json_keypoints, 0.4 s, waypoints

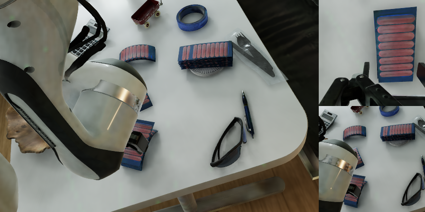R 328 102 51, 15 -3 -99, -27 -96 -1, 70. Camera -17 -219 717, 54 31 -78, 18 -95 -25
{"arm": {"points": [310.1, 105.0, 170.0, 339.7, 145.2, 52.0, 315.6, 58.6, 50.7]}}

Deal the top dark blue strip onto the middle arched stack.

{"arm": {"points": [437.9, 13.2, 189.6, 478.9, 39.5, 71.1, 414.6, -23.5, 69.0]}}
